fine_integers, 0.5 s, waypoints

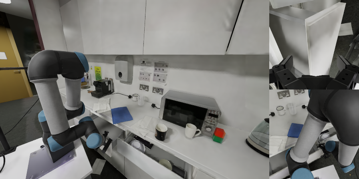R 255 216 -61, -46 51 -73, 0 -82 -57, 85. Camera 774 -135 585, -51 80 -31, 84 55 3
25514,21575,-6138,-24760,-1841,5983,8496

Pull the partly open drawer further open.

37346,26976,-5916,-24993,-1815,5974,8493
